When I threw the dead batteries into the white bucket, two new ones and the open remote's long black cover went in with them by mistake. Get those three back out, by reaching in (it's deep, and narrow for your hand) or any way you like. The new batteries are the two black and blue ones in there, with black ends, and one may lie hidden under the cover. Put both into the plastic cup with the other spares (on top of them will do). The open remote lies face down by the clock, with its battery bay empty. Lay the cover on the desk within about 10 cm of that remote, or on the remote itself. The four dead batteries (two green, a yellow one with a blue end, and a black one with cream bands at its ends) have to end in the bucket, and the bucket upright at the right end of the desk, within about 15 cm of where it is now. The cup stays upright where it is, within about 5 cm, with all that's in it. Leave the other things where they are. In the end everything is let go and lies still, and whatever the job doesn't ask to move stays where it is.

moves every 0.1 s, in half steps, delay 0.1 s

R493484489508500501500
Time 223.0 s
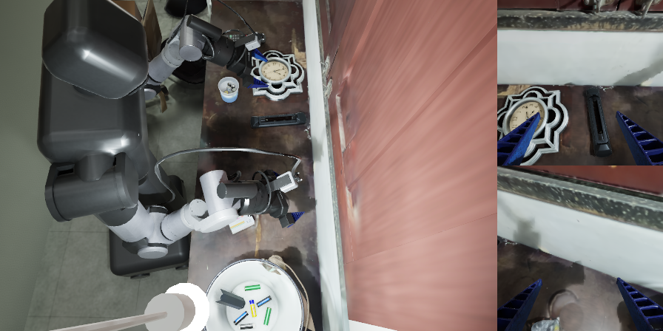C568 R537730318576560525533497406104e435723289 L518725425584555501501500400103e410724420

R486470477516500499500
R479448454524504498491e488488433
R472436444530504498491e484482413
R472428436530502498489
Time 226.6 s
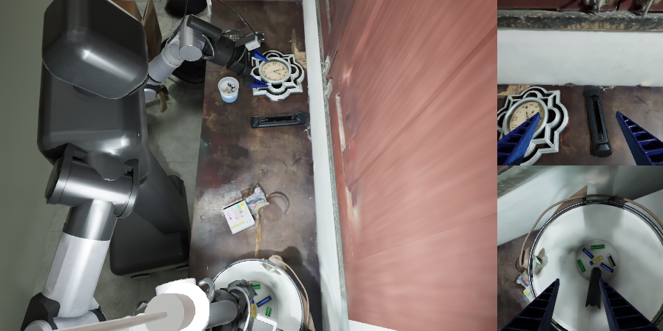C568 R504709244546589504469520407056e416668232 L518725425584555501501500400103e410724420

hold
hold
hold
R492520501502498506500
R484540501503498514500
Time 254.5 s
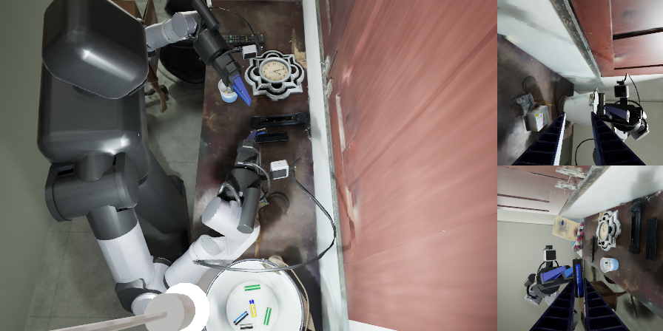C568 R506698357525527593505595471013e445705255 L503701380561527426505405470036e406712448

R500494536512498505490 L507476486484500497500
R500494526510498505490 L505482488488500497500
R501494522508498503490 L507488490490500497495
R501496520506498502490 L507490490492500497495
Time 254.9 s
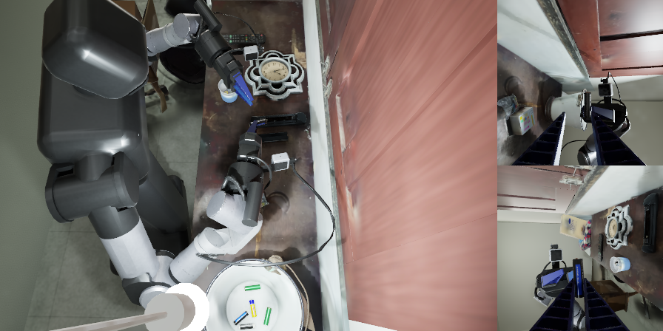C568 R506697363523521595503597478013e447708259 L504697377562518423503402479034e407714445

R501496516 L507492492492500499500
R501496512504500500490 L505492492494500500500
R501496512506500500490 L504492494496500500500
R501498512 L504492494496500498500
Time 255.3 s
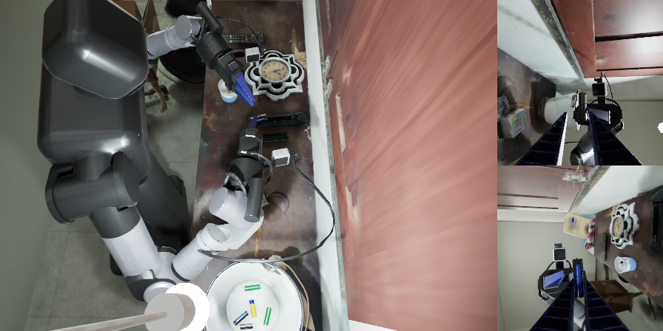C568 R506697366522519596502598480013e448709261 L505696376562515423503401483032e407715443

R499498512504500502490 L504492494494500498500
R499496510 L504494494
R502498504 L502496496
hold
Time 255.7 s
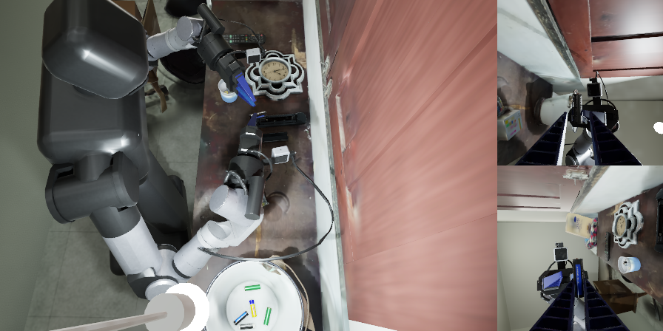C568 R506697368522517596501598482013e448710263 L506695375562513422502401486032e408716442

hold
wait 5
L509502489
L518506477498500498500
L513506481
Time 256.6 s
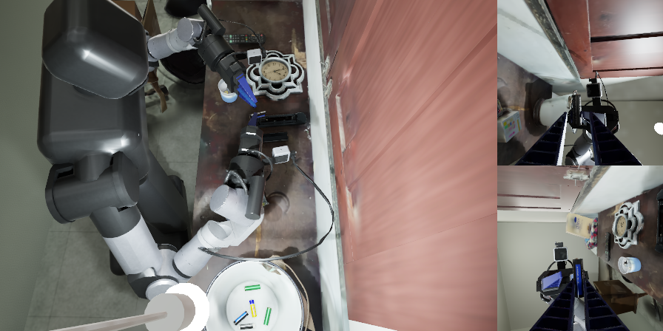C568 R506696368522517596501598482013e448710263 L508695372562511422501401486032e409716441

L511506487
L513504487
L511504487
L509504491
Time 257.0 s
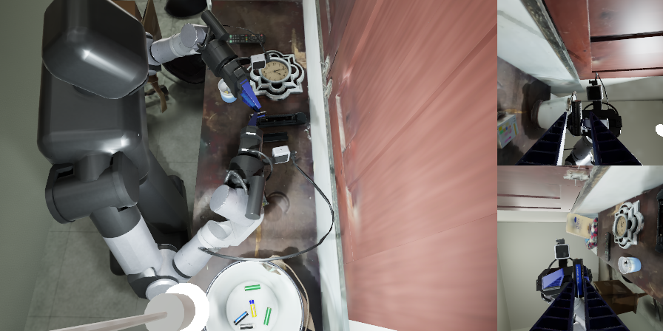C568 R506696368522517596501598482013e448710263 L510696370562511422501401486032e412717439

L506502496
L506502496
L509504493
L509504491
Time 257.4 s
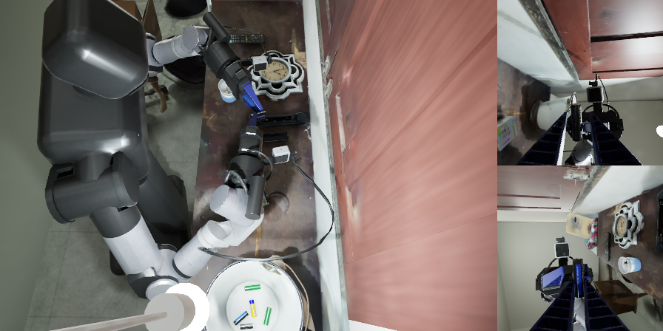C568 R506696368522517596501598482013e448710263 L511696368562511422501401486032e413717439

L506502494
L504502498502500500468
L502502500502500500468
L500502500500500500483
